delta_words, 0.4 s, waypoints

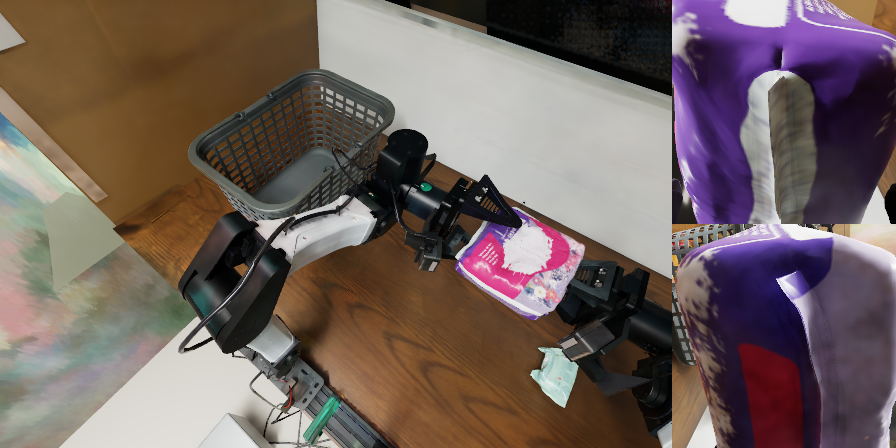R 289 404 200, -78 1 62, 1 -100 2, 33. L 234 404 246, 78 0 -62, -1 100 -1, 97. Camera 755, 0 83 56, 100 0 0

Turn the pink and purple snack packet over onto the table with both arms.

R right 1 up 1 tipaway 1 close 17 L up 1 tipaway 0 close 79
